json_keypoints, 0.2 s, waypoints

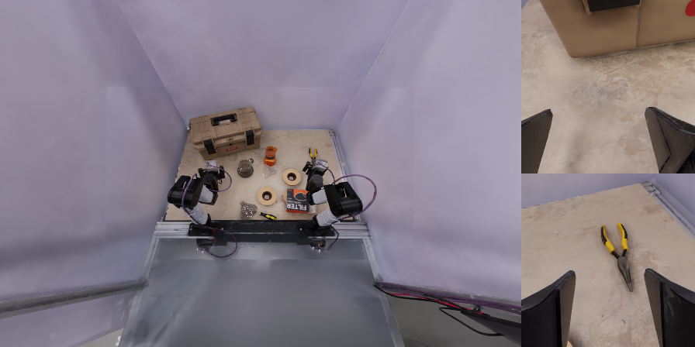R 366 -317 132, 96 -29 4, -29 -96 -3, 66. L 358 314 60, 95 24 -20, 22 -97 -11, 88. Camera -162 16 961, 48 -1 -88, 0 -100 1
{"right": {"points": [250.7, -282.5, 127.5, 377.9, -275.6, 133.0, 353.3, -358.1, 130.5]}, "left": {"points": [244.1, 285.3, 83.7, 370.0, 261.8, 54.1, 346.3, 366.1, 66.2]}}

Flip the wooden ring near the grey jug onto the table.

{"right": {"points": [254.1, -259.0, 132.2, 379.4, -235.9, 126.2, 365.6, -320.8, 128.3]}}
